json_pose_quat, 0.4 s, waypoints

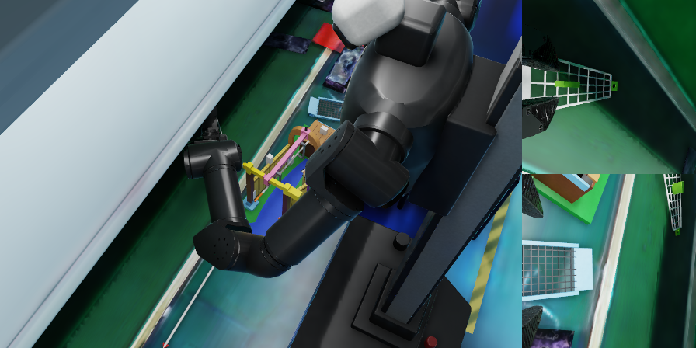R 211 -353 73, 65 23 -72, 29 -96 -5, 92. L 481 -18 88, 41 -59 -70, -82 -58 1, 27. Camera -68 731 1265, 26 -50 -83, -89 -46 0
{"right": {"position": [0.211, -0.353, 0.073], "rotation": [0.074, -0.920, -0.126, -0.364], "gripper": 0.092}, "left": {"position": [0.481, -0.018, 0.088], "rotation": [0.181, 0.820, -0.421, 0.343], "gripper": 0.027}}

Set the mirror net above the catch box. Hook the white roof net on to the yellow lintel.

{"right": {"position": [0.206, -0.362, 0.067], "rotation": [0.058, -0.918, -0.132, -0.368]}, "left": {"position": [0.479, -0.019, 0.088], "rotation": [0.182, 0.819, -0.422, 0.343], "gripper": 0.028}}
